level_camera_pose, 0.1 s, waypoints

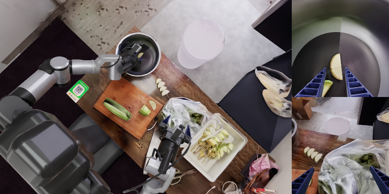R 165 1093 -57, 38 57 73, 88 1 -47, 103. L -47 1302 334, 43 79 44, 75 -4 -66, 37. Camera 1325, 0 100 6, 100 0 0
R541773236538557573588501453103 L488826333543579544575496434037

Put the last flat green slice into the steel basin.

L487815328549578537564496424039
